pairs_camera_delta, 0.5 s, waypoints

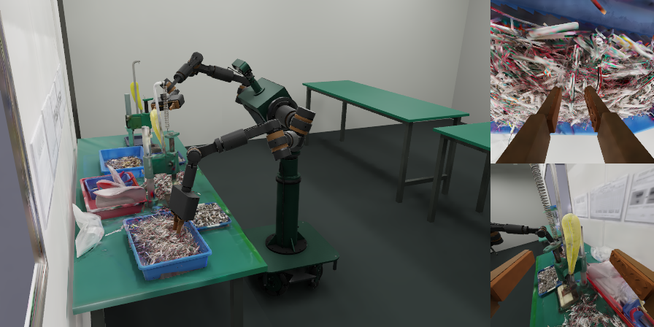R -379 -248 1981, -6 41 -91, -99 11 12, 72. L -252 240 1594, -25 95 16, 56 28 -78, 22. Base. Camera 845, 0 -94 -34

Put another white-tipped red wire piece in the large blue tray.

R: position x=+0 y=+0 z=+0 rotation rx=+0.0 ry=-0.1 rz=-0.1 grip=-1 | L: position x=+21 y=-71 z=+41 rotation rx=+2.1 ry=-13.6 rz=-6.0 grip=+21 | base forward=+0 left=+0 turn_left=+0.0
